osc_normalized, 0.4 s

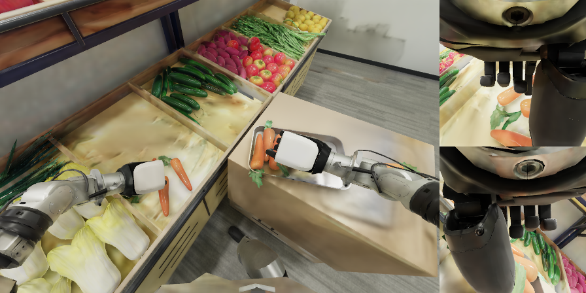R 361 -155 394, 56 11 -82, 9 98 19, 47, tips -28 79 185, -26 141 195, -32 92 126, -46 99 117, -68 102 119. L 291 280 329, 5 25 -97, -24 94 23, 71, tips -66 -64 183, -69 -151 190, -57 -90 120, -69 -97 107, -91 -102 104. Camera 77 22 830, 58 3 -81, 0 -100 -4

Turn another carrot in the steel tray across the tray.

[-0.009, -0.122, 0.151, 0.067, 0.138, -0.452, -0.17, 0.000, 0.000, 0.000, -0.001, 0.007, 0.002, 0.000, 0.000, 0.000, 0.000, 0.000, 0.000, 0.000, 0.000, 0.000, 0.000, 0.000, 0.000, 0.000, 0.000, 0.000, -0.39, 0.000, 0.000, 0.000, 0.000, 0.000, 0.000, 0.000, 0.000, 0.000, 0.000, 0.000, 0.000, 0.000, 0.000, 0.000]
